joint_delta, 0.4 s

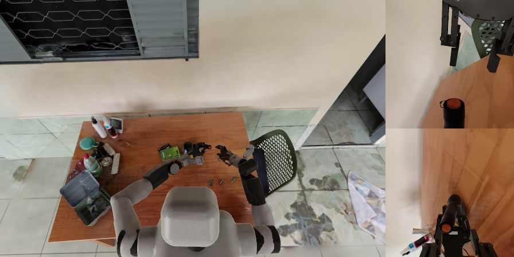R joints 6 21 -3 -112 127 11 -64, 498 -140 159, 67 47 -58, -57 -18 -80, 39. L joints -46 25 79 -69 -7 -8 5, 571 -60 94, 66 -72 -22, -61 -35 -71, 27. Camera -98 1 1250, 57 0 -82, -2 -100 -2

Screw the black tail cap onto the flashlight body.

R491601556536560613539501 L526436460538416515501473
